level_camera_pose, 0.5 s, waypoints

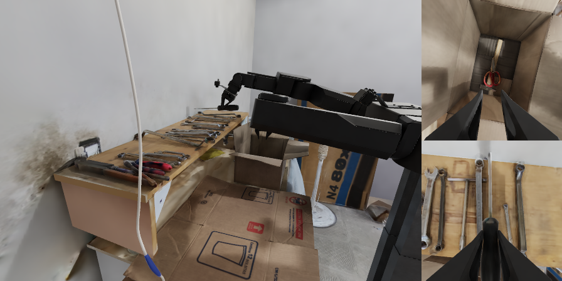R 69 178 1141, -47 87 14, 28 0 96, 27. L 255 303 962, 8 92 39, 98 1 -21, 33. Camera 529, 0 32 95, 100 0 0
R517544535453587514528500596027 L564576491508592539598501479033

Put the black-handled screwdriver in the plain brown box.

R517542535452586514528500596000 L564576491508592539598501479034
